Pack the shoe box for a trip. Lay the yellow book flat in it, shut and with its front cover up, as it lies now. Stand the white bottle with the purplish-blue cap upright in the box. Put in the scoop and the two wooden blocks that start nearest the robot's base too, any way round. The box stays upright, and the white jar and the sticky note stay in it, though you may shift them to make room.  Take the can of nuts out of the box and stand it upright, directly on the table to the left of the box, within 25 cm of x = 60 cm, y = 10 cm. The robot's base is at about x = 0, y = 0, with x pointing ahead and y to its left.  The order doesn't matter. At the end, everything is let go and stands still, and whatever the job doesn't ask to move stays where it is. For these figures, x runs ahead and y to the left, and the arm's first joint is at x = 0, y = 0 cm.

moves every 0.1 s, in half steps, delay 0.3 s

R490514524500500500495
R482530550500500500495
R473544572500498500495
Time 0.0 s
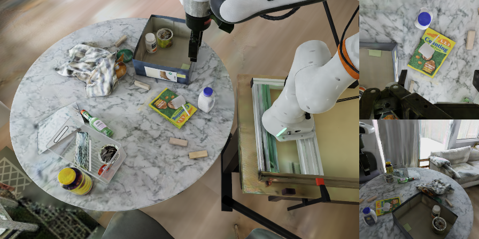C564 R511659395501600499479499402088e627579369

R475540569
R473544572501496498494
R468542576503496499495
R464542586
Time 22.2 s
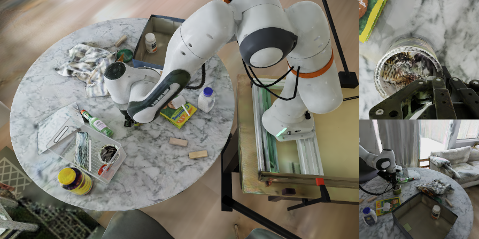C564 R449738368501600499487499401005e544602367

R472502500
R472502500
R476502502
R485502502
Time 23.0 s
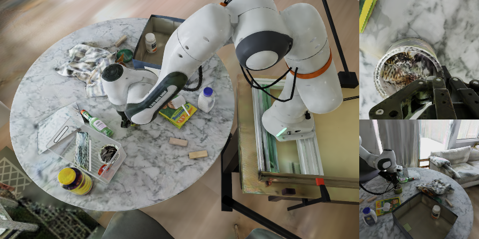C564 R445739368499600500485500401005e542604367

R507500500
R506500501
R506500501
R506500501
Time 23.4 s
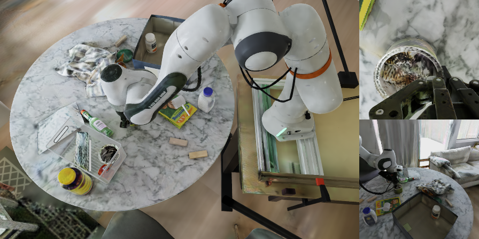C564 R444739368500600500485500401005e542605367

R506500501
R506500501
R506500501
R506500501
R506500501
R506500501
R506500501
R504500500
R504500500
hold
R504500500500500500528
R504500500500500500528
R502500501499500502526
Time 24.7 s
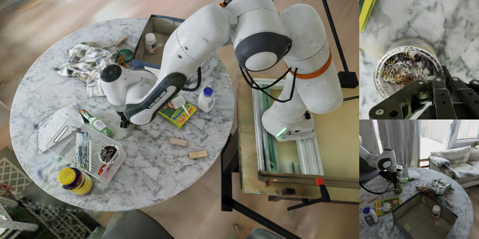C564 R445739368500600500485501401005e542605367

R494494499499500502516
R489490498498500503507
R488490497
R489492498
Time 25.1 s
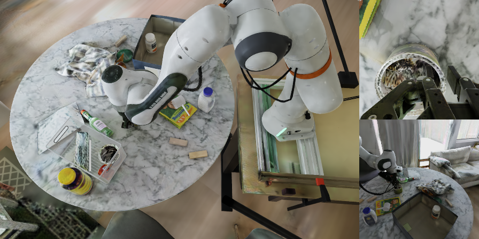C564 R447740368502600501485501401029e542605367

R489494498
R492498498
R494502499
R494502499
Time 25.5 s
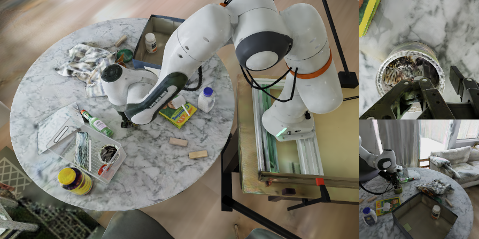C564 R446739368501600501485501401033e542604367

R496504500
R497504498
R497504498
R497504498
R498504499
R498504499
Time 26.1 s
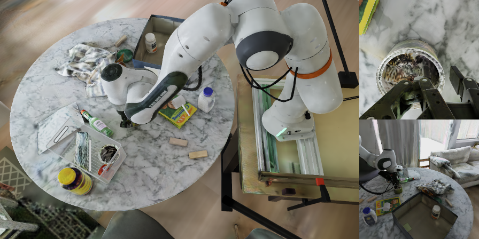C564 R445738368500600500485500401033e542604367

R498504499
R498504499
R498504499
hold
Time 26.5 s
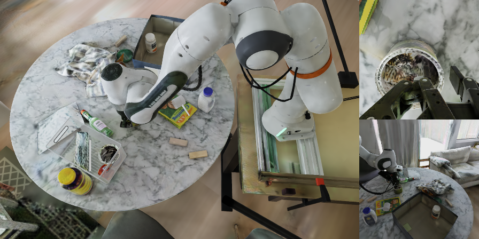C564 R445738368500600500485500401033e542604367

hold
hold
R499454502
R499408502
R506364501
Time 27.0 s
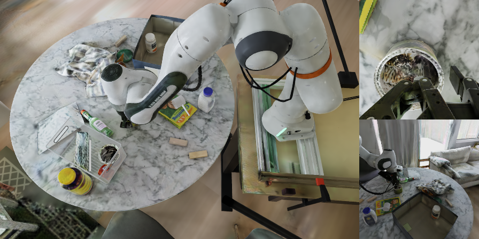C564 R445739368500600500485500401033e542604367

R518336504
R549332511502502497500
R576340521503506495500
R603384530503512495510
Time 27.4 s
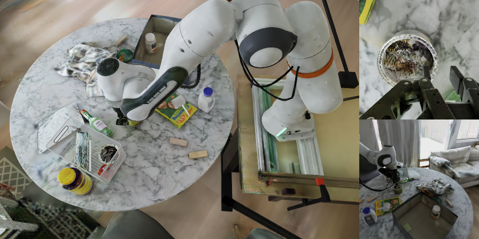C564 R442729367498600499485499401033e545601367

R621422536504520493510
R632450538504526493507
R609472529506522494500
R610482527505522496506
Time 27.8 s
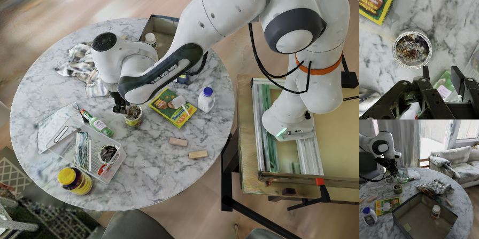C564 R446707369498600498483497401039e556591369

R613488529505522496506
R620492533505524499505
R599492530505520499500
R602492529504520500506
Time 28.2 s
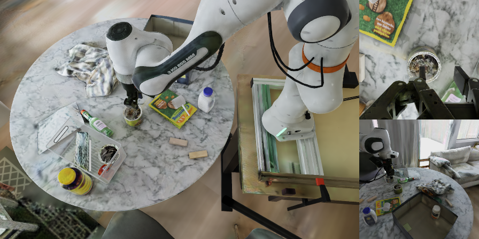C564 R459703372500600498474498404046e567585370

R604492528504520500506
R615492535506522501505
R596492528506518501500
R598490527505520503507
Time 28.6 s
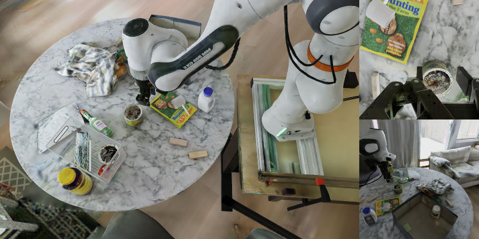C564 R470703376501600498466498406053e575581371

R604492526503522502507
R615494530503524502505
R595494525504518500500
R599494525503518502506
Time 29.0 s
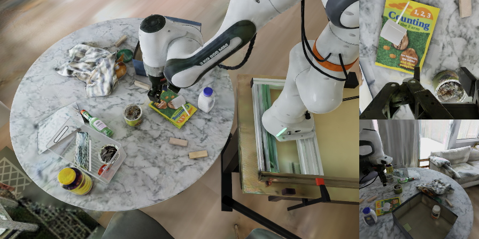C564 R481703380501600498458499409059e584578372

R602494525503520502506
R613496529503524502506
R593496524505518503500
R596494523505520503513
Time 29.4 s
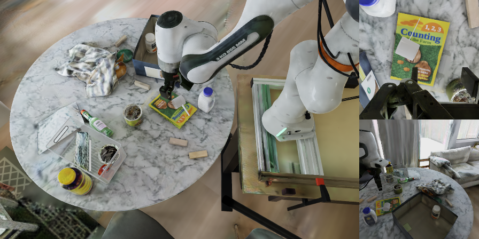C564 R493703383501600498451499413065e594576373

R601496522503520502513
R607498525503522502510
R594498519503518502500
R586498517503516502500
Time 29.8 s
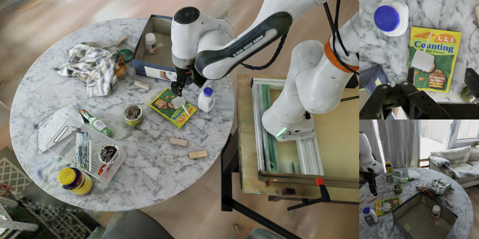C564 R504702387501600499443499418075e605576374

R579498513504516500500
R573500511503514499500
R568500511503514499500
R562500510504512498500
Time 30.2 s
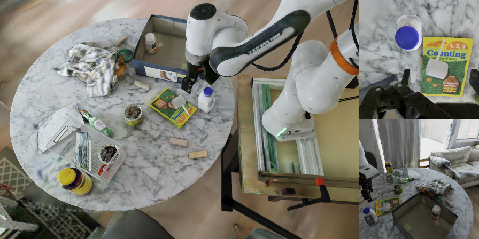C564 R514702390500600499437499422081e615576373

R557500506504510498500
R552500506502510497500
R551502505502508497500
R550502507502508497500
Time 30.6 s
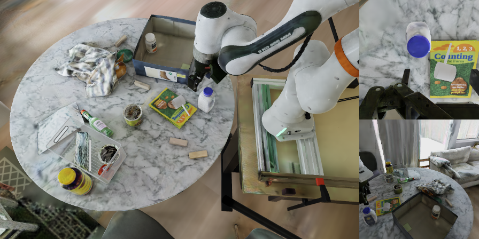C564 R519702392499600499434498425081e622577372

R550502507502508497500
R545502504502508497500
R538502502502506497500
R533502499503506495500
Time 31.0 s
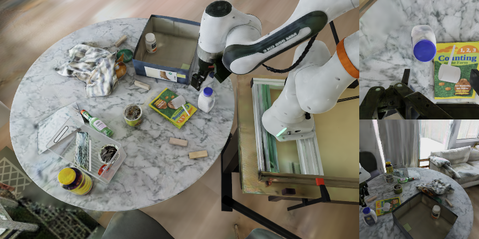C564 R522702393498600499432498426081e625578371

R531504500503504495500
R528504500503504495500
R528504500503504495500
R524502498
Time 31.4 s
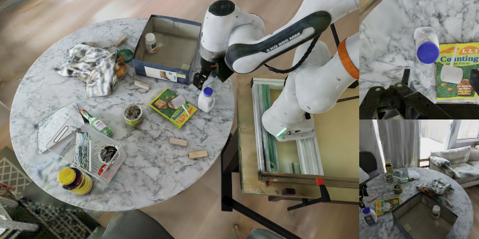C564 R524702393498600499431498427081e628579370

R515500498
R508500498
hold
hold
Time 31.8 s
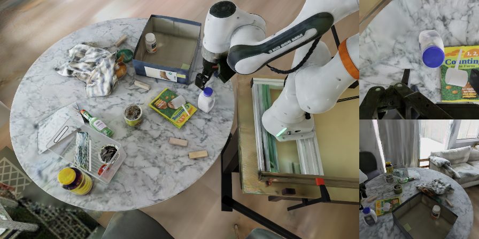C564 R527702394500600500430500428081e629579370

R497500498
R497502498
R497500498
hold
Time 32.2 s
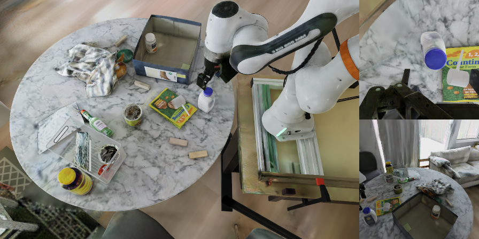C564 R528702394500600500430500429081e631580370

hold
hold
hold
R497524501500484500500
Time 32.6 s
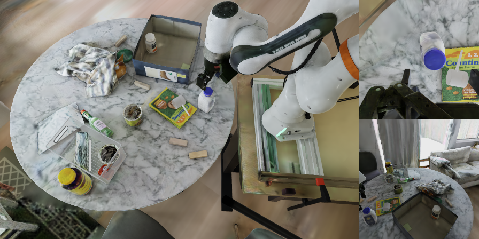C564 R528702393500600500430500428081e631580370

R499546502500468500500
R497570501500464500500
R497588501499468502500
R497592501499478502500
R496584502499486502500
R495572504499490502500
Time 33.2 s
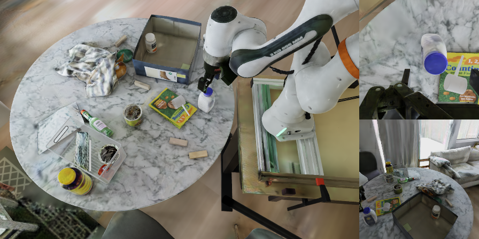C564 R528707393501600500438501421081e627579372

R494550506501492503500
R494542506501494503500
R493536503501494503500
R493534503501494503500
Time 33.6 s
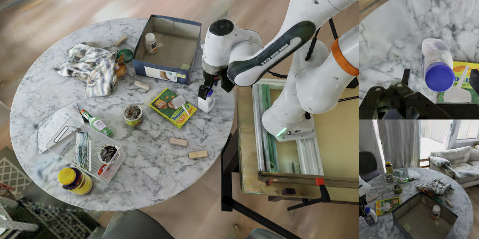C564 R529718393501600500443500418081e616577374

R495532504500496504500
R495530504
R496528502
R496526502500496504500
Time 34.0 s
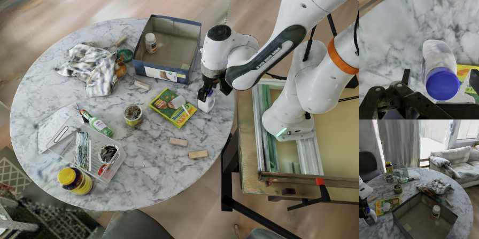C564 R528722393502600500443501418081e610576375

R497524501500494504500
R497518501500496504500
R497514501
R497508501
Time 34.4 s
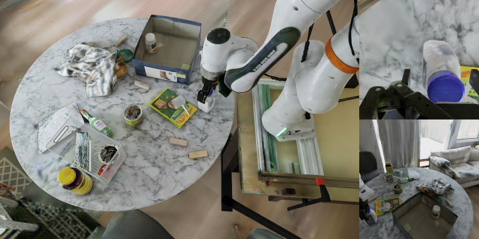C564 R528726393502600500443501418081e605576375

R497506501
R497504501500496504500
R497504501500496504500
R497504501
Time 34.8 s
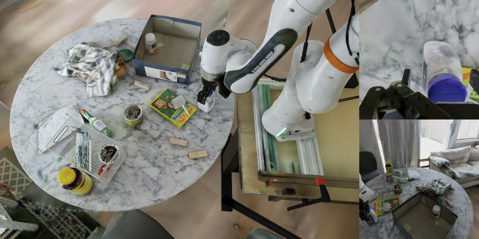C564 R528727393502600500443501418081e603576376

R500504500
hold
hold
hold
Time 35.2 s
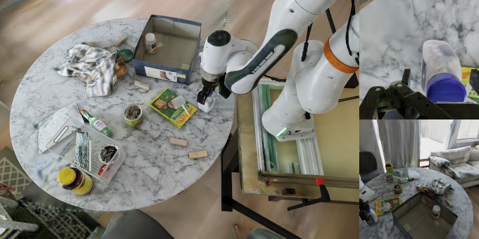C564 R528727393500600501444501417081e603576376

hold
R501500503500500500460
R501500503500500500460
R499500502500500500460
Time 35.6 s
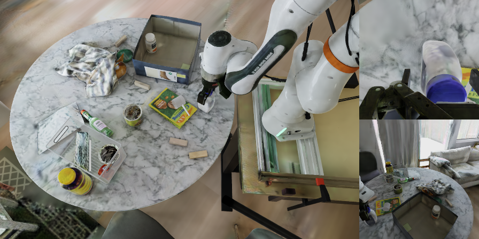C564 R528728393500600500445500417081e602576376

R500500500500500500460
R500500500500500500460
R500500500500500500460
R500500500500500500460
